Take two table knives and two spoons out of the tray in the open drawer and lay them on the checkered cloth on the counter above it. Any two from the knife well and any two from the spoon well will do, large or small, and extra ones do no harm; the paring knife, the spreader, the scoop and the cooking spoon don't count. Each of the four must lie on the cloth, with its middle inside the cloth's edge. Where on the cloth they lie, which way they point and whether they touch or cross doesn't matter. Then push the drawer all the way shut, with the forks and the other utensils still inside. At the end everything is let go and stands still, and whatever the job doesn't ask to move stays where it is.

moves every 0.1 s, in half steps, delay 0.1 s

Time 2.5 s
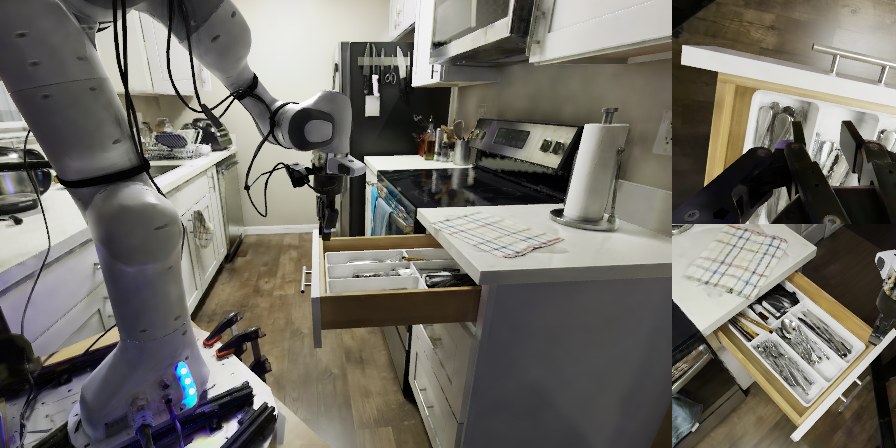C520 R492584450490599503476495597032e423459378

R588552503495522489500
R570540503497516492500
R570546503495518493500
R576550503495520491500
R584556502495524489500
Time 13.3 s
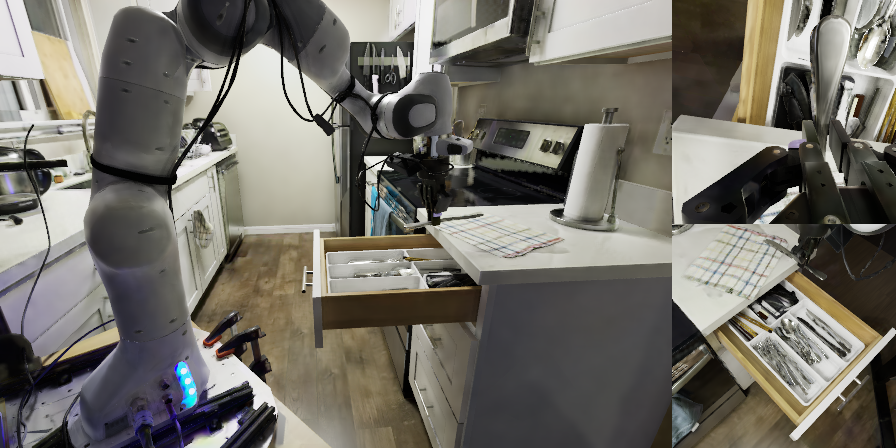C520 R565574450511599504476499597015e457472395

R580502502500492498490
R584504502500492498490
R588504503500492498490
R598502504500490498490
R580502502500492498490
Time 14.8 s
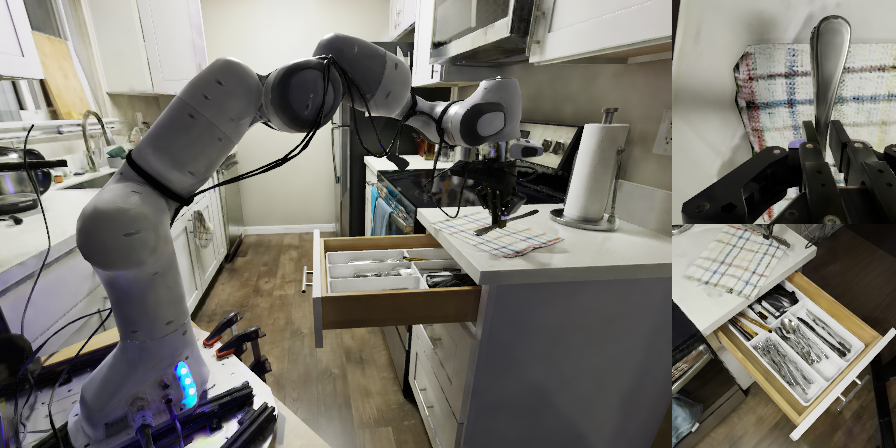C520 R606577451517598506458502591015e483499401

R540536502
R530526501
R522520500
R514516499
R510510497
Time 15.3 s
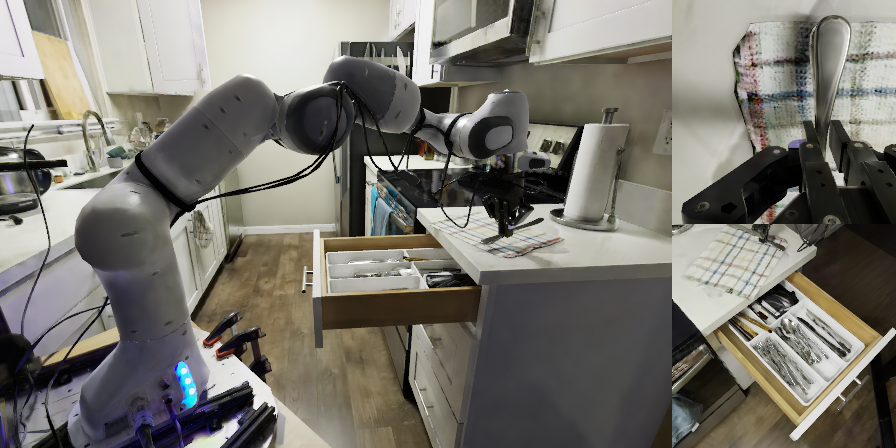C520 R610583451517598507457501590015e487507402

R510510497
R511510495
R512514497
R512510497
R512510497
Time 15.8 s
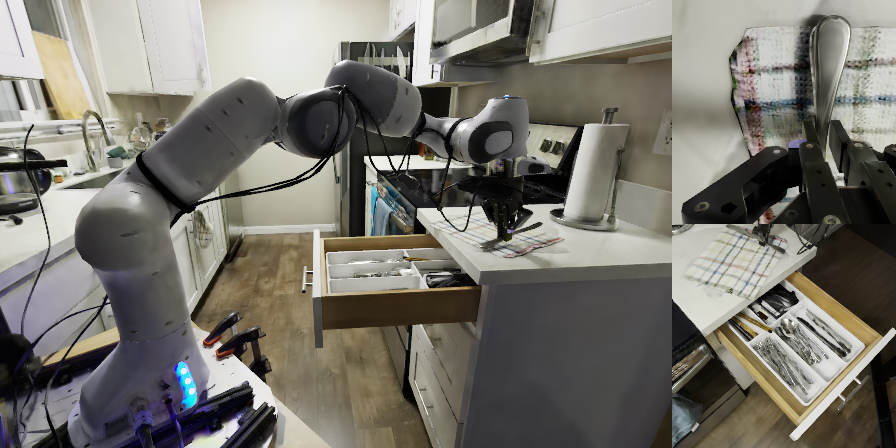C520 R610586451516599506457501590015e488508402

R514510497
R514508497504502496514
R514508497504502496511
R514506497504502496511
R512506497
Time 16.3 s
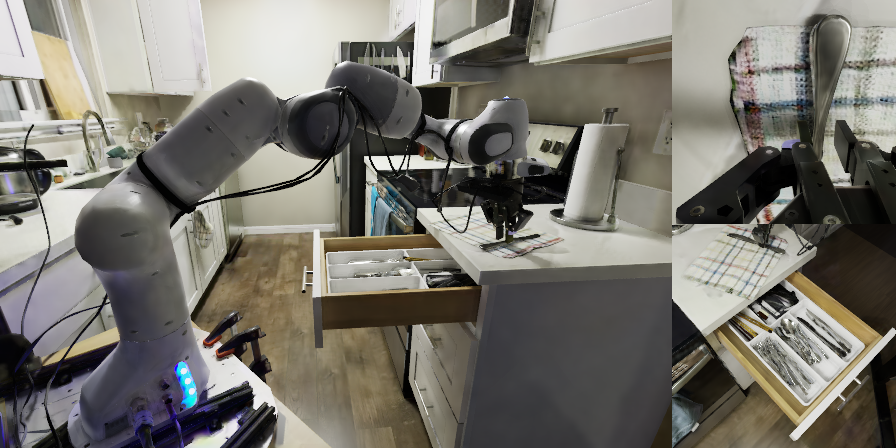C520 R610586451516598506457501590026e488509402

R510506497
R509506495
R506504497
hold
hold
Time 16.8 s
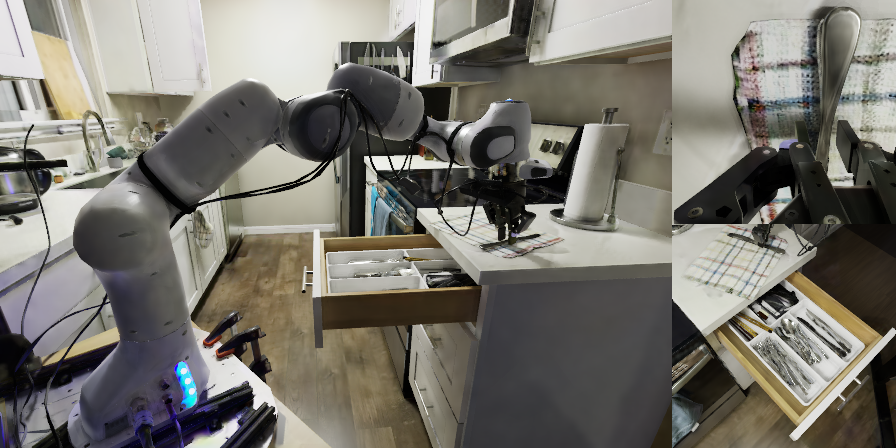C520 R612587451517598508458500591026e488509401

hold
hold
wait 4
R495498508
R492500515498498500500
R487498527
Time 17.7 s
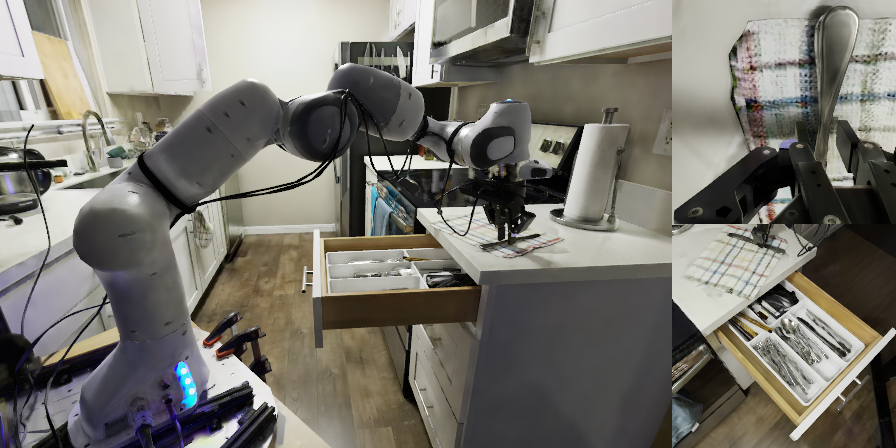C520 R611587452517598509457499590026e488509401

R485496533498496500500
R482494536498496500500
R482492536498496500500
R475470532
R465446527
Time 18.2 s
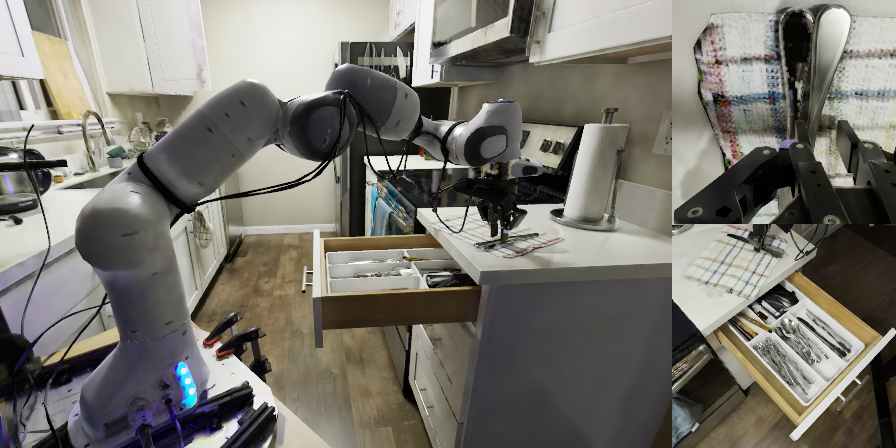C520 R609587458517598509454500589026e487508403

R441446524498506504500
R415452522495514508500
R402468513495518510500
R389484507493522511500
R383494501493526511500
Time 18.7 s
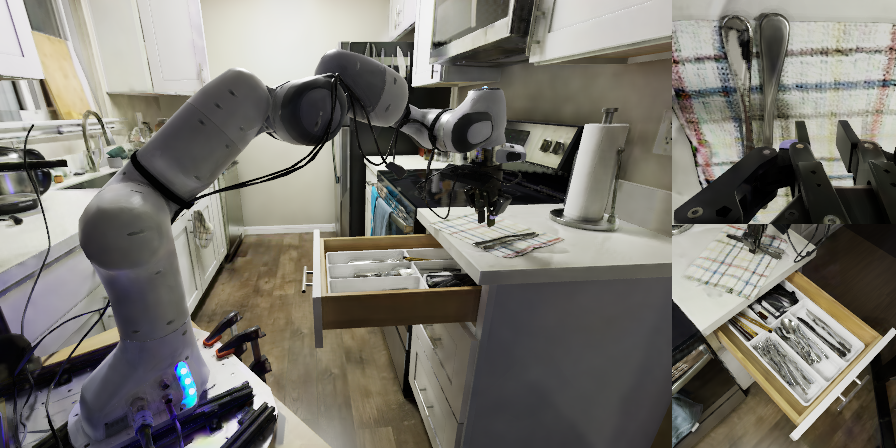C520 R599579466516598510458498591026e482501405

R382500499493528511500
R411500489495522508500
R411500489495522506500
R407500489495522506500
R396500494493526507500
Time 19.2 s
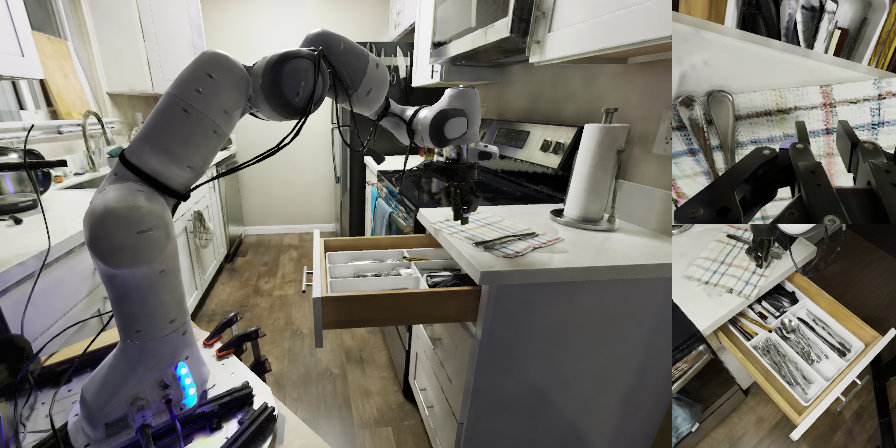C520 R584580470512599507469497595026e474491407

R414498492495520506500
R412496493495522506500
R408498491495524506500
R400500494495526506500
R420498492496520504500
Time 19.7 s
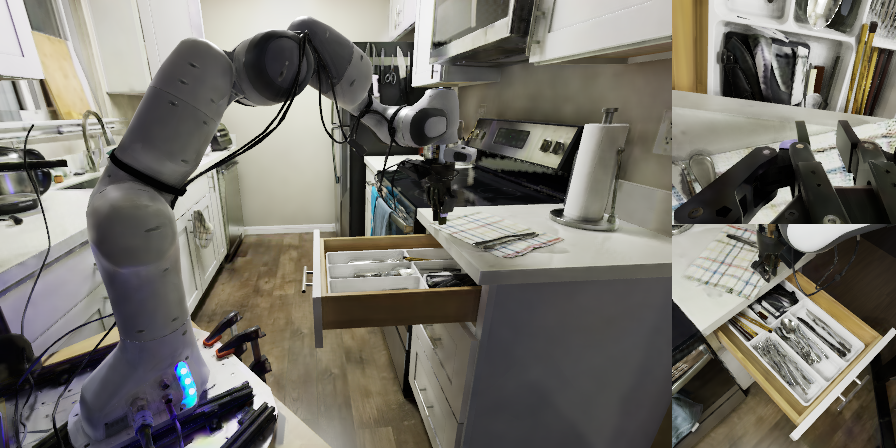C520 R569581474507600504481498598026e467485407

R416498494496522504500
R412498493495524506500
R402502496495526506500
R423500490496520504500
R421510490495524506500
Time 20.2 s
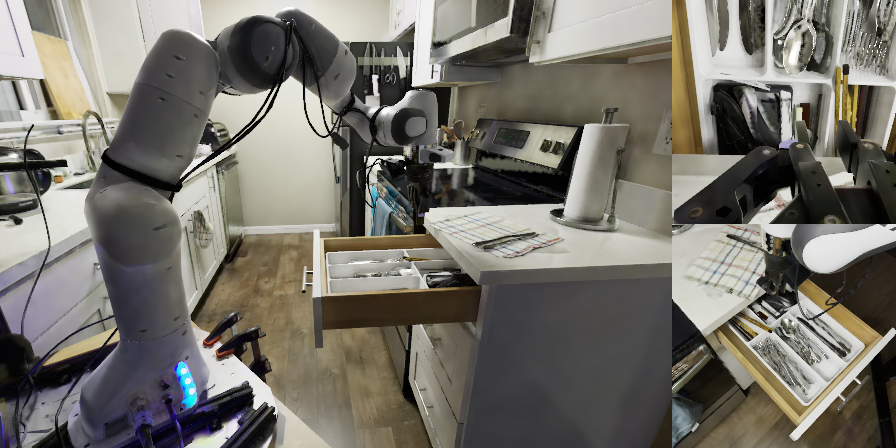C520 R555582477504600502491498600026e461480407

R419520490495528506500
R410530493495532508500
R414548494497524506500
R422562492500516504500
R431570489500512502500
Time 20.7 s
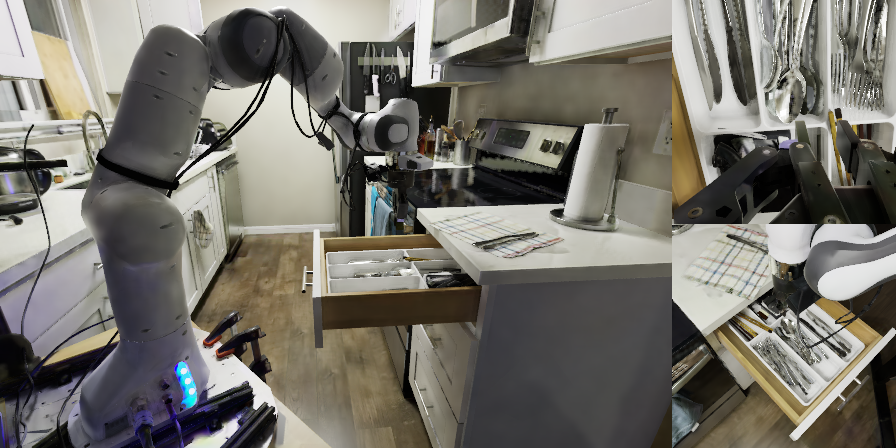C520 R542590480500600500503500600026e457478408

R445580487500510502500
R457584486500508502500
R469586489502508500500
R479568490502508500500
R483560492502508502500
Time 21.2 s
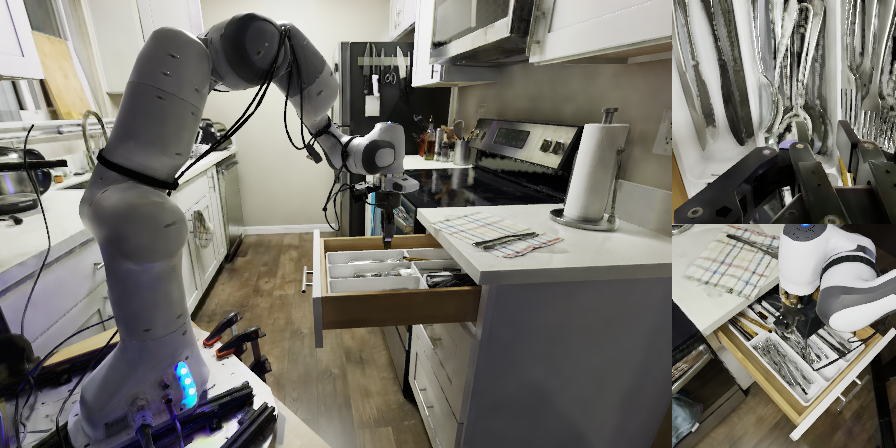C520 R536605479501600499504501600026e457480411

R484550494502508502500
R484544496502508502500
R484540496502508502500
R484536498502508502500
R486530499502508502500
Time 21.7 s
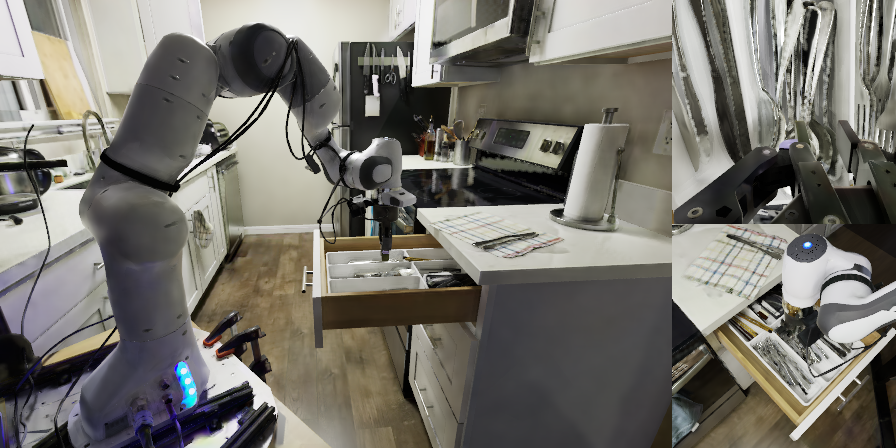C520 R535613478501600499504501600026e459482413

R488526497502508502500
R488524497502506502500
R488524497502506502500
R486524497502506502500
R488518497502508502500
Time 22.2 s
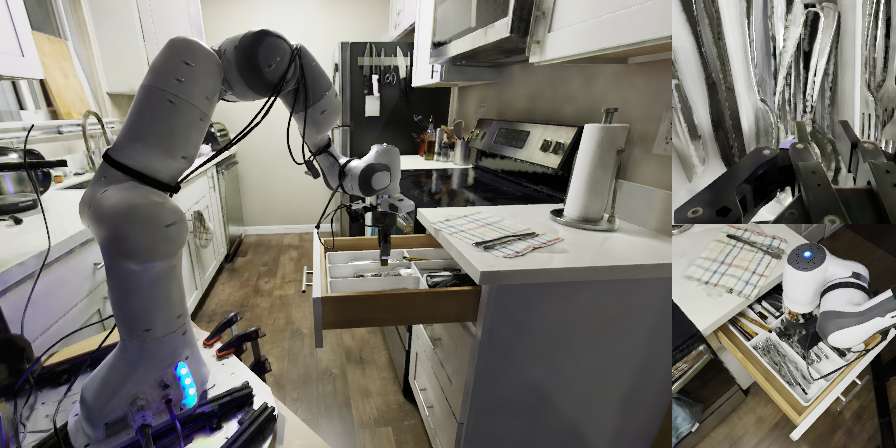C520 R534617478501600499504501600026e460484414

R488512495502508502500
R490506495502508502500
R490504495500508502500
R490504495500508502500
R490504495500508502500
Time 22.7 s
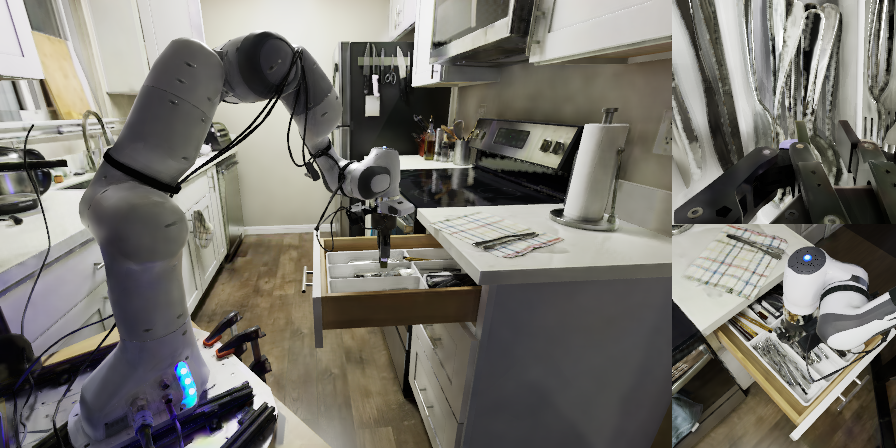C520 R534618478501600499505501600026e460485415

R490502495
R494502495
R498500496
R500498496
R500496498
